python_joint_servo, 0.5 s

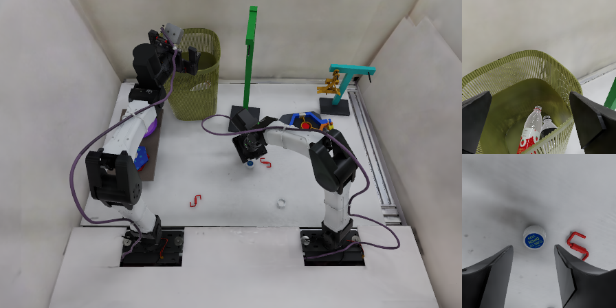R joints 42 113 82 -41 5 16, 308 -36 43, 28 14 -95, 42 -91 -1, 49. L joints -9 94 85 14 16 6, 522 185 386, 91 -42 8, -41 -90 -13, 90. Camera -190 44 943, 50 -1 -87, -1 -100 0
right.servo_j([0.726, 1.971, 1.439, -0.713, 0.091, 0.279])
right.gripper.move(0.049)
left.servo_j([-0.151, 1.639, 1.485, 0.253, 0.286, 0.110])
left.gripper.move(0.090)

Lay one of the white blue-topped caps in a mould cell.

right.servo_j([0.728, 2.008, 1.412, -0.666, 0.093, 0.283])
right.gripper.move(0.050)
